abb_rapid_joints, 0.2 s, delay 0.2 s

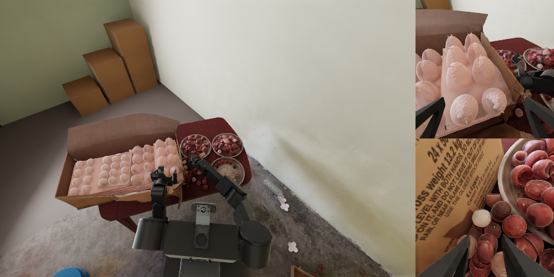R joints -48 -4 58 -53 -52 -3 39, 561 159 61, 42 62 -66, 66 -71 -24, 40. L joints 7 -8 7 142 9 3 -80, 364 247 284, 93 2 -36, 3 -100 1, 99. Camera -110 -20 1204, 63 4 -78, 7 -100 1
T_ROB_R: MoveAbsJ [-48.2,-4.1,58.2,-53.2,-51.6,-2.6,39.3], vmax, fine, tool0;
T_ROB_R: g_MoveTo 40.3;
T_ROB_L: MoveAbsJ [6.6,-8.3,6.9,141.8,9.4,3.3,-79.8], vmax, fine, tool0;
T_ROB_L: g_MoveTo 99.1;

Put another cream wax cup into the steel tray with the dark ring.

T_ROB_R: MoveAbsJ [-49.5,-5.8,57.9,-50.5,-51.9,-1.0,38.1], vmax, fine, tool0;
T_ROB_R: g_MoveTo 40.4;
